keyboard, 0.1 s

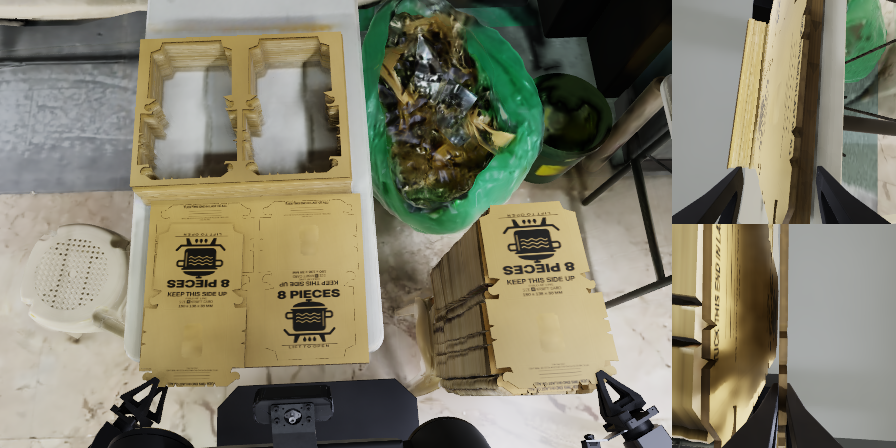R 497 1103 74, -46 7 89, -2 -100 6, 4. L -383 1288 67, 53 14 84, 11 97 -23, 49. Camera 1324, 0 95 32, 100 0 0

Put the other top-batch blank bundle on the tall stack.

R> x4
